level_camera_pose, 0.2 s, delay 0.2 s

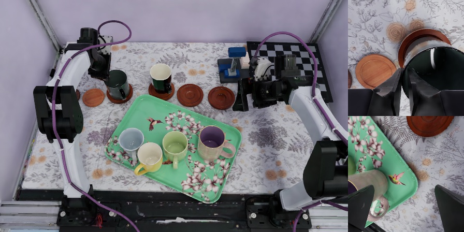R 223 792 510, -50 75 44, 86 33 40, 89. L -287 856 685, 9 87 48, 98 -1 -18, 7. Camera 948, -2 86 51, 100 2 0
R556698378450575544586533540089 L428714421509587548598499482007

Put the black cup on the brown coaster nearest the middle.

L428714421509587548598499482036
